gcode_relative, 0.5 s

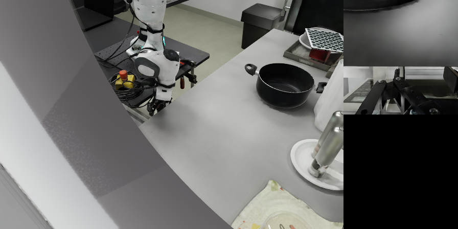R 213 -207 -53, -25 -5 -97, 4 100 -7, 59. Camera 891 -884 783, -49 57 -67, 76 65 0

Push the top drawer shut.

G91 G1 X0.0 Y-0.7 Z-0.1 A0.0 B0.0 C0.0 S57.9
